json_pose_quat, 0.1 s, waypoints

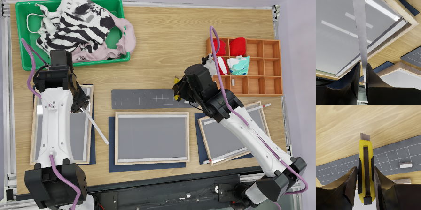R 419 -28 82, 46 9 -89, -35 -90 -27, 28. L 353 324 61, -7 -1 -100, 56 -83 -3, 9. Camera 304 199 864, 7 -18 -98, -2 -98 18
{"right": {"position": [0.419, -0.028, 0.082], "rotation": [0.095, -0.949, 0.204, -0.220], "gripper": 0.028}, "left": {"position": [0.353, 0.324, 0.061], "rotation": [0.006, -0.956, -0.292, 0.036], "gripper": 0.009}}

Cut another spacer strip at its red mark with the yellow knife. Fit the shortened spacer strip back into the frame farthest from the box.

{"right": {"position": [0.479, 0.001, 0.092], "rotation": [0.043, -0.910, 0.079, -0.406], "gripper": 0.000}, "left": {"position": [0.334, 0.394, 0.081], "rotation": [0.005, -0.995, -0.087, 0.039], "gripper": 0.000}}
